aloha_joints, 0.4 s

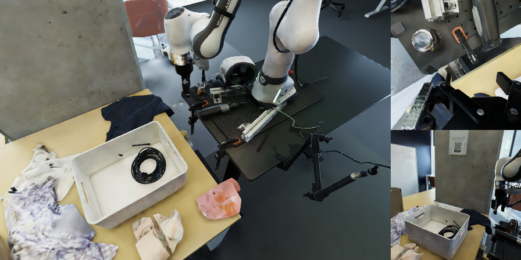R joints -22 1 1 -153 -1 148 6, 364 -138 230, -10 3 -99, 45 89 -2, 80. Camera 669 495 868, -28 -53 -80, -88 47 0
[-0.376, 0.013, 0.015, -2.669, -0.016, 2.575, 0.109, 0.91]

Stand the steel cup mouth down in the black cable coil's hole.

[-0.458, -0.141, -0.068, -2.849, -0.037, 2.657, -0.006, 0.91]
